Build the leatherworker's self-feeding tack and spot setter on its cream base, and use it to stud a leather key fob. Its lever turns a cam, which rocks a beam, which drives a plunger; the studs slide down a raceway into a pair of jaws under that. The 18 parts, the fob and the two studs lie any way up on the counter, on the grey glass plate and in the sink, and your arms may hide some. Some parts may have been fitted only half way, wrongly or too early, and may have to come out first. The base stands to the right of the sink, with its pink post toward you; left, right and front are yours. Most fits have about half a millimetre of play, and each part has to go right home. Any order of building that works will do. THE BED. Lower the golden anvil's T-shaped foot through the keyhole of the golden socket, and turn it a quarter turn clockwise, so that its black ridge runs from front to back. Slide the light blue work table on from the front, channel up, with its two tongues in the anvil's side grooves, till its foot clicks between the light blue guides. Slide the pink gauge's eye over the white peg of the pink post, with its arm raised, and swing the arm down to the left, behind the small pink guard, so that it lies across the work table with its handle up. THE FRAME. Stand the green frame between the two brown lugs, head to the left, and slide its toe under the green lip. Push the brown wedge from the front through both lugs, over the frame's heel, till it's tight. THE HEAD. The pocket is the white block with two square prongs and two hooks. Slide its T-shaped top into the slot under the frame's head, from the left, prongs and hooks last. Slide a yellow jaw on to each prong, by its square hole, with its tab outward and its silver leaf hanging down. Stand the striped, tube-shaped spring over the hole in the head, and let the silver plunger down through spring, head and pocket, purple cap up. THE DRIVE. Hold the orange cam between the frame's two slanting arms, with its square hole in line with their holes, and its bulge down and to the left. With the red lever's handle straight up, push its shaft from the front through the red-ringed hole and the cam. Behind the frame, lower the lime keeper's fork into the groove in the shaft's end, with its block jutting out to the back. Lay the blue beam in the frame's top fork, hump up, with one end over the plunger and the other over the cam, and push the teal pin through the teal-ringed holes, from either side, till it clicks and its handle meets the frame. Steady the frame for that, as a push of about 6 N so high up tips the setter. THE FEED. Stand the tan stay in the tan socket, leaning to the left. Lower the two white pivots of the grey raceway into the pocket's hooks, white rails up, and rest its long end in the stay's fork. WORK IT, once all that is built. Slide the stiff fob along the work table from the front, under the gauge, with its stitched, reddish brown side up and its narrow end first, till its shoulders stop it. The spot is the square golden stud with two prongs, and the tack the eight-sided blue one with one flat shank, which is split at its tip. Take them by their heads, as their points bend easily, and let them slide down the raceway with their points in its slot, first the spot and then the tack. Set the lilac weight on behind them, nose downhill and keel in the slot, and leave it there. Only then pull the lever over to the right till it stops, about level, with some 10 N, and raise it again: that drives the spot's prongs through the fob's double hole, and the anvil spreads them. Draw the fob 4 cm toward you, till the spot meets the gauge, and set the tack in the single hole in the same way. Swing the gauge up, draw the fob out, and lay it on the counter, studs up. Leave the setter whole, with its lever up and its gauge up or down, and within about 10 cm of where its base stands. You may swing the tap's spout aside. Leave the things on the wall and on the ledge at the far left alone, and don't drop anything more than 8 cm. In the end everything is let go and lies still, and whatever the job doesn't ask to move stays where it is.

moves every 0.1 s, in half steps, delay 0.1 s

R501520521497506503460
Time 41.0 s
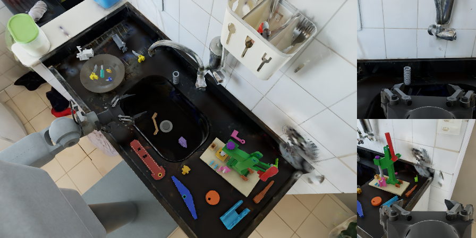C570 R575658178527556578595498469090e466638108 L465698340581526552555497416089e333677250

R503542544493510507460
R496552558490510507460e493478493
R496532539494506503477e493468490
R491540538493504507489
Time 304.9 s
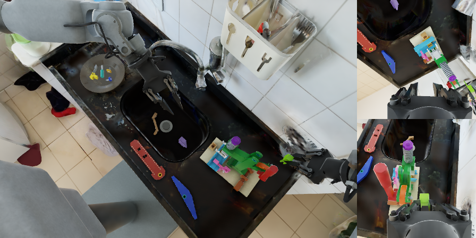C570 R583666278467589532560494580017e541584194 L501654312553568449585462537033e372603355

R486492491497506506490
R486492497498504504490
R487494495498506504490
R489494494498506504490
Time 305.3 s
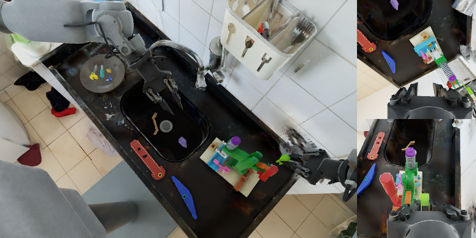C570 R579665278464588531563498578017e540581193 L501654312553568449585462537033e372603355

R492494497500504506490
R492494497500504506490e494484503
R494498497e493480504
R500500494
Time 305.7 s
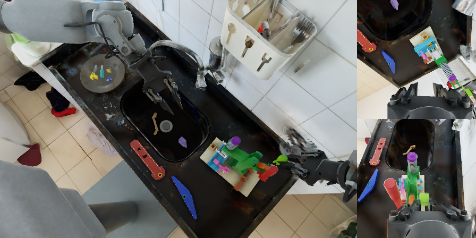C570 R577664277462587532565500576017e539580192 L501654312553568449585462537033e372603355

hold
hold
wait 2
R500504500
R499510499500504500490
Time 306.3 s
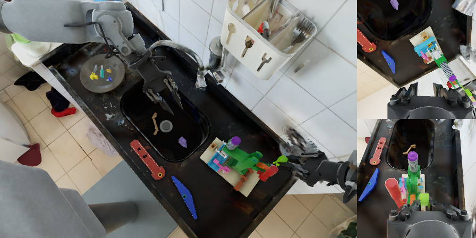C570 R577664277462587532565500576017e539579192 L501654312553568449585462537033e372603355

R497514497
R499514493
R502514493500502500490
R500514494501504501490
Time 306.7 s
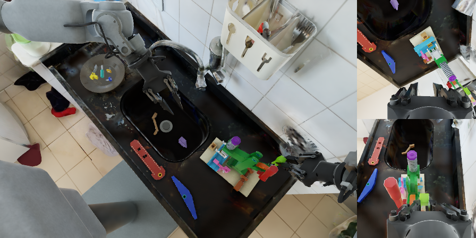C570 R576666277463587533566500575017e539579192 L501654312553568449585462537033e372603355

R499512493e496488501
R500508494e494486505
R503508494
R500506500
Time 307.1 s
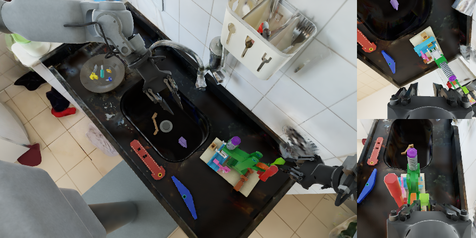C570 R576668276463586534568500574017e538578192 L501654312553568449585462537033e372603355

R500506500
R499508499
R500510500
R499508499
